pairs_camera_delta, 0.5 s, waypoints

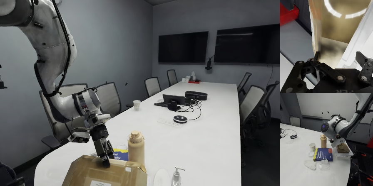R -119 298 561, 45 82 -35, 7 36 93, 88. Camera 638, -1 -97 -26

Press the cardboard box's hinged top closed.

position x=-5 y=+38 z=+30 rotation rx=+17.5 ry=+3.3 rz=+7.5 grip=+1
